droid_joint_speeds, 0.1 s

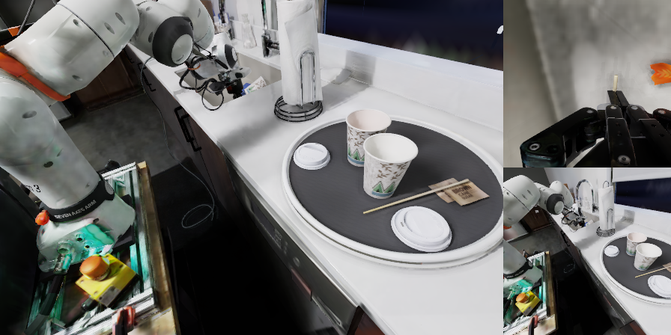R joints 23 70 28 -68 -47 123 68, 553 454 -129, 7 -19 -98, 7 98 -18, 4. Camera 253 -518 447, 21 72 -67, 90 -41 -15

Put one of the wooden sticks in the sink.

[0.02, 0.01, -0.01, 0.02, 0.01, 0.00, 0.01, 0.78]
